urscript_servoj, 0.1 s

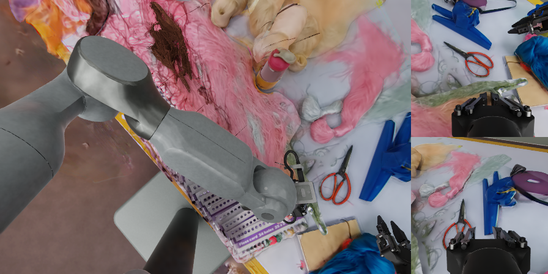R joints -25 18 -46 94 72 -10 4, 524 -312 139, 63 28 -72, 41 -91 0, 38. L joints 16 -65 61 -91 -84 24 -32, 411 -127 109, 37 -52 -77, -60 -77 23, 11. Camera 264 148 760, 8 9 -99, 74 -68 0
servoj([-0.4398, 0.3212, -0.8106, 1.6474, 1.2577, -0.1739, 0.0770]) # right
rq_move(147) # right
servoj([0.2708, -1.1351, 1.0696, -1.5947, -1.4700, 0.4157, -0.5626]) # left
rq_move(225) # left

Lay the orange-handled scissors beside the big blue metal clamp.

servoj([-0.4394, 0.3212, -0.8102, 1.6474, 1.2582, -0.1758, 0.0765]) # right
rq_move(145) # right
servoj([0.2783, -1.2373, 1.0914, -1.4939, -1.4817, 0.4682, -0.6432]) # left
rq_move(255) # left
